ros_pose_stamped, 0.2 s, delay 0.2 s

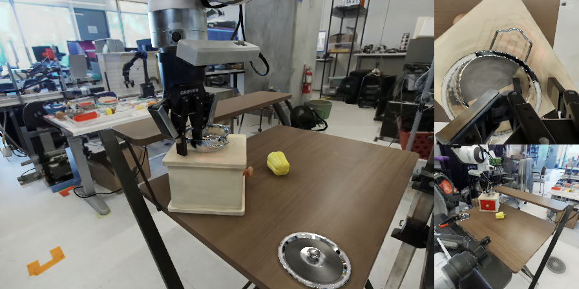R 670 329 127, -1 0 -100, -9 100 0, 36. Camera 342 559 287, 69 -62 -37, -68 -73 -4
pose: {position: {x: 0.6700, y: 0.3291, z: 0.1267}, orientation: {x: 0.043, y: -0.999, z: 0.002, w: 0.004}}
gripper: {position: 0.0358}

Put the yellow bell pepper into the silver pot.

pose: {position: {x: 0.6661, y: 0.3071, z: 0.1841}, orientation: {x: 0.004, y: -1.000, z: -0.001, w: 0.000}}
gripper: {position: 0.0699}
